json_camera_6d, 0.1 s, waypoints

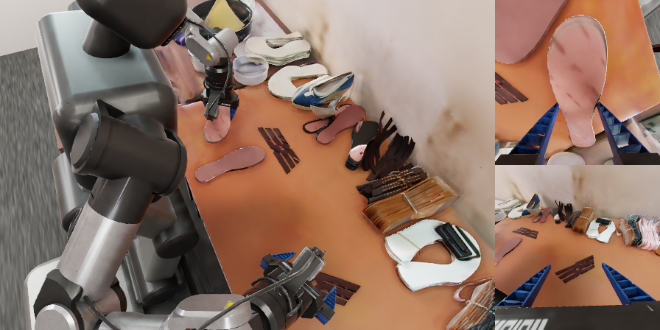R 133 226 732, 56 -11 82, 72 56 -41, 101. L -94 -176 1248, -2 62 78, -98 -17 11, 68. Camera 958, 0 -59 -80
{"right": {"position": [0.133, 0.226, 0.732], "rotation": [0.413, -0.820, -0.396, 0.719, 0.561, -0.411], "gripper": 0.101}, "left": {"position": [-0.094, -0.176, 1.248], "rotation": [-0.197, 0.763, -0.616, -0.980, -0.166, 0.108], "gripper": 0.068}}

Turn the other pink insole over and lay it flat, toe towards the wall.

{"right": {"position": [0.133, 0.226, 0.732], "rotation": [0.413, -0.820, -0.396, 0.719, 0.561, -0.411], "gripper": 0.101}, "left": {"position": [-0.100, -0.157, 1.235], "rotation": [-0.029, 0.718, -0.695, -0.998, -0.056, -0.016], "gripper": 0.046}}
